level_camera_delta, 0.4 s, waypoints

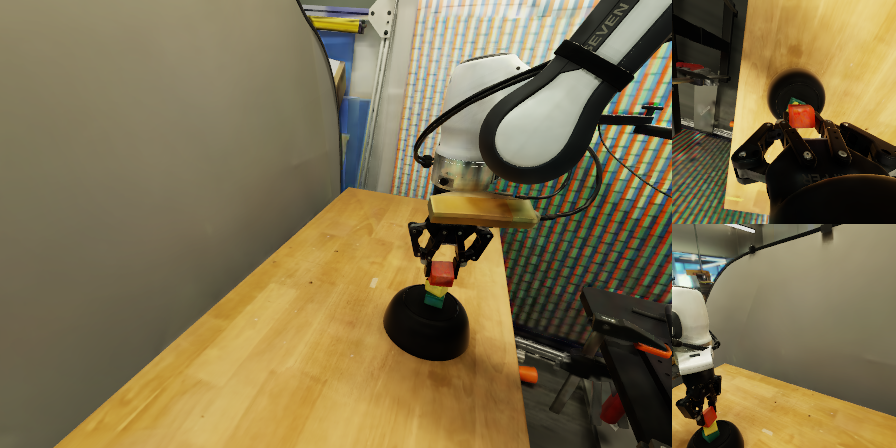R 202 324 460, 1 100 0, -99 1 10, 40. Camera 463, 1 45 89, 100 -3 0

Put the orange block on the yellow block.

R500501500500499501460
